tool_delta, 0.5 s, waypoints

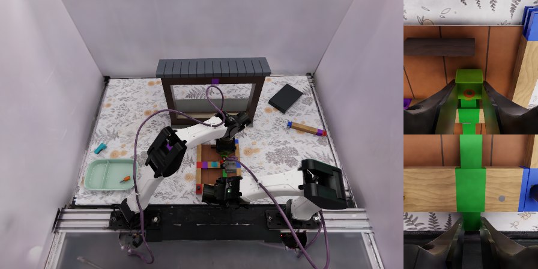R 77 922 264, 0 88 48, 100 0 0, 18. L 78 915 460, 0 97 25, 100 0 0, 27. Camera 949, -2 86 51, 100 2 0

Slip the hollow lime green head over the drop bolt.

R498500499500500500482 L496500499500500500473
